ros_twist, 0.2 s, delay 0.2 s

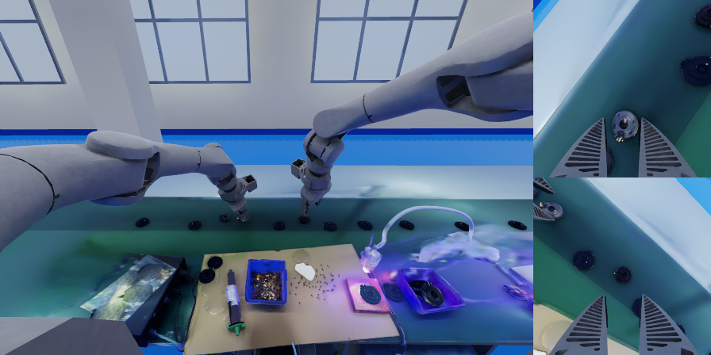R 424 -138 126, 45 -7 -89, 55 -76 34, 57. L 512 129 34, 49 -12 -86, -74 -58 -34, 56. Base. Camera -244 25 602, 89 0 -46, 0 -100 0

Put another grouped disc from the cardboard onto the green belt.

right_twist: {linear: {x: 0.000, y: 0.000, z: 0.000}, angular: {x: 0.00, y: 0.00, z: 0.00}}
right_gripper: {position: 0.058}
left_twist: {linear: {x: -0.049, y: 0.002, z: 0.104}, angular: {x: -0.01, y: 0.08, z: -0.01}}
left_gripper: {position: 0.058}
cmd_vel: {linear: {x: 0.000, y: 0.000}, angular: {z: 0.00}}
